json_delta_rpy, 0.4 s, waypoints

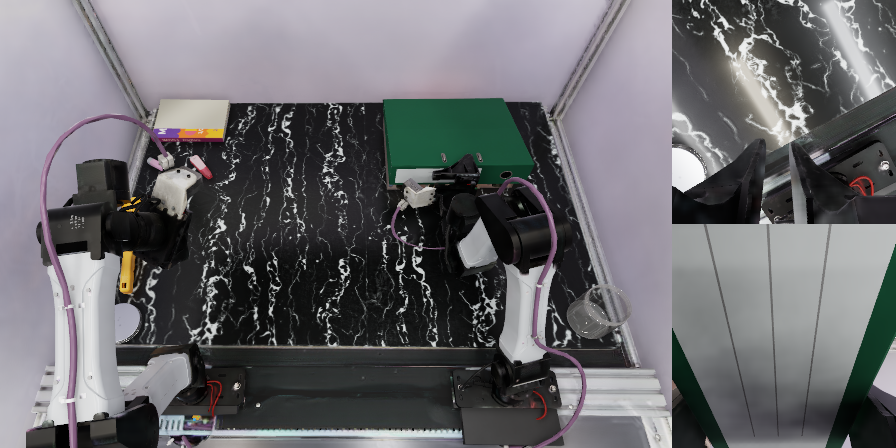R 472 -265 106, 100 -1 -5, 5 0 100, 68. L 181 291 257, 48 -29 -83, -50 -87 1, 15. Camera -176 9 949, 51 2 -86, 1 -100 -2

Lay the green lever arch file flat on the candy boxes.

{"right": {"position": {"x": -2.3, "y": -0.6, "z": -1.5}, "rotation": {"roll": 0.2, "pitch": -0.7, "yaw": 0.0}, "grip": 0.31}, "left": {"position": {"x": -0.1, "y": 0.0, "z": -0.1}, "rotation": {"roll": 0.0, "pitch": 0.1, "yaw": 0.0}, "grip": 0.19}}
